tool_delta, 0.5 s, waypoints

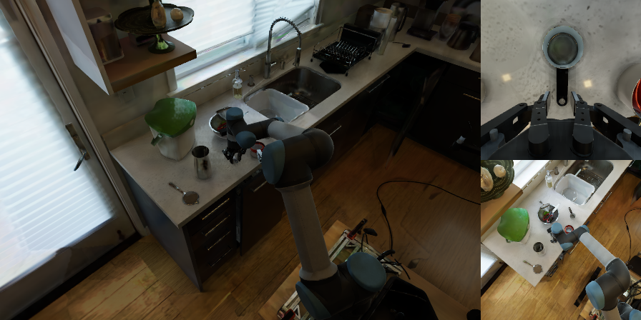R -25 1044 993, 0 100 0, 89 0 46, 32. Camera 1079, 0 73 69, 100 0 0

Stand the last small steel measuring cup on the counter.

R480552438502487510508
